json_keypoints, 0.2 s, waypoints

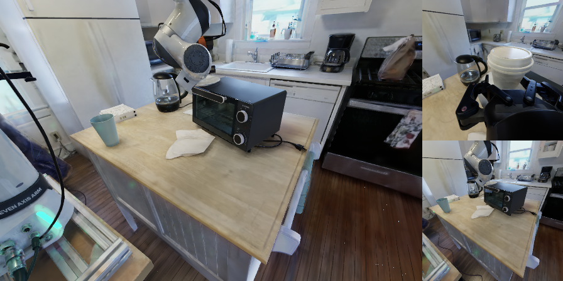R 683 -74 258, 78 56 -28, 59 -81 0, 84. Camera 12 -556 420, 71 45 -54, 51 -86 -5
{"arm": {"points": [589.9, -141.7, 291.0, 652.8, -31.8, 258.1, 713.8, -116.2, 257.6]}}

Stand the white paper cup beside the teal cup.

{"arm": {"points": [592.9, -141.9, 292.0, 659.1, -36.3, 256.9, 714.9, -116.3, 257.0]}}
